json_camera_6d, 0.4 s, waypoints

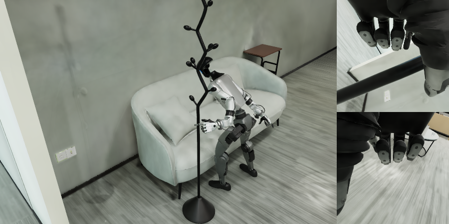R 821 124 2461, -11 81 58, -87 -36 34, 91, tips -27 -51 133, -35 -166 122, -3 -86 83, 11 -90 81, 23 -97 75. L 217 80 2008, -76 -31 57, -65 39 -66, 71, tips -4 59 139, -7 151 137, 9 90 84, 21 93 81, 32 98 73. Camera 1915, -3 -87 -49
{"right": {"position": [0.821, 0.124, 2.461], "rotation": [-0.486, 0.466, -0.739, -0.868, -0.360, 0.343], "gripper": 0.091, "thumb": [-0.027, -0.051, 0.133], "index": [-0.035, -0.166, 0.122], "middle": [-0.003, -0.086, 0.083], "ring": [0.011, -0.090, 0.081], "little": [0.023, -0.097, 0.075]}, "left": {"position": [0.217, 0.080, 2.008], "rotation": [0.019, 0.866, 0.501, -0.645, 0.393, -0.655], "gripper": 0.071, "thumb": [-0.004, 0.059, 0.139], "index": [-0.007, 0.151, 0.137], "middle": [0.009, 0.090, 0.084], "ring": [0.021, 0.093, 0.081], "little": [0.032, 0.098, 0.073]}}

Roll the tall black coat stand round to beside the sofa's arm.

{"right": {"position": [0.821, 0.124, 2.461], "rotation": [-0.486, 0.466, -0.739, -0.868, -0.360, 0.343], "gripper": 0.091, "thumb": [-0.027, -0.051, 0.133], "index": [-0.035, -0.166, 0.122], "middle": [-0.003, -0.086, 0.083], "ring": [0.011, -0.090, 0.081], "little": [0.023, -0.097, 0.075]}, "left": {"position": [0.193, 0.075, 2.026], "rotation": [0.033, 0.864, 0.503, -0.636, 0.406, -0.656], "gripper": 0.010, "thumb": [0.006, 0.086, 0.132], "index": [0.007, 0.112, 0.133], "middle": [0.009, 0.090, 0.084], "ring": [0.021, 0.093, 0.081], "little": [0.032, 0.098, 0.073]}}
